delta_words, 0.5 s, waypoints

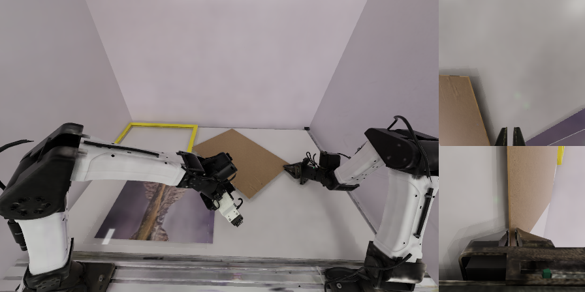R 328 578 514, -59 46 67, -26 -89 38, 7. L 34 520 307, 41 89 20, -77 45 -45, 6. Camera 590, 1 66 76, 100 -1 0

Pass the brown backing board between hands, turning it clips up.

R left 4 up 67 away 6 tipaway 2 ccw 1 tipright 1 close 7 L left 22 up 46 away 46 tipaway 7 ccw 12 tipright 24 open 15
